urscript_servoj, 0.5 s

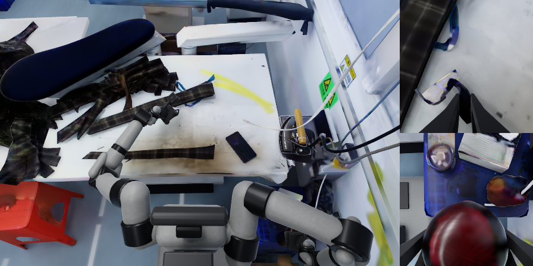R joints -34 118 -112 -110 62 -30 -4, 30 -429 -66, 44 1 -90, 0 -100 -1, 69. L joints -33 38 -27 -102 26 49 -35, 579 107 48, 44 -56 -70, -79 -62 -1, 12. Camera -109 -29 1057, 49 1 -87, 1 -100 0
servoj([-0.5860, 2.0631, -1.9609, -1.9236, 1.0776, -0.5285, -0.0656]) # right
rq_move(61) # right
servoj([-0.5823, 0.6669, -0.4754, -1.7824, 0.4622, 0.8487, -0.6025]) # left
rq_move(221) # left

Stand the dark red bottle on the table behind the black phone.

servoj([-0.6377, 2.4393, -1.8260, -2.1640, 1.0260, -0.3426, -0.2614]) # right
rq_move(176) # right
servoj([-0.4412, 0.9585, -0.3721, -1.9812, 0.5974, 0.7778, -0.6083]) # left
rq_move(255) # left
